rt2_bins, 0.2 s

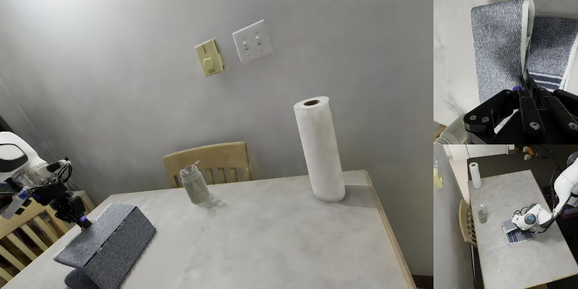R 606 214 147, 1 -33 -94, -7 94 -33, 9. Camera 313 -486 439, 82 46 -33, 35 -87 -35

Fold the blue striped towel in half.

0 128 138 116 126 128 128 255
